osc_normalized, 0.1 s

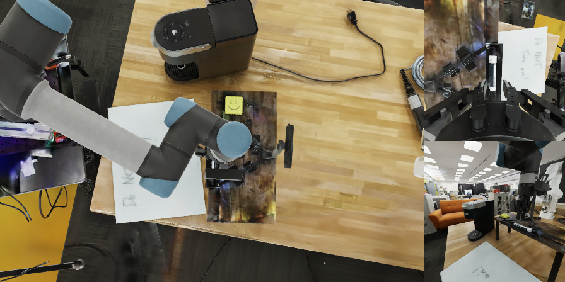R 649 -242 262, -14 1 -99, -99 8 14, 34. Camera 633 -402 1479, 1 16 -99, 100 -4 0

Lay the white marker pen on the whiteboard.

[0.001, -0.001, -0.046, 0.000, 0.000, 0.000, 0.20]
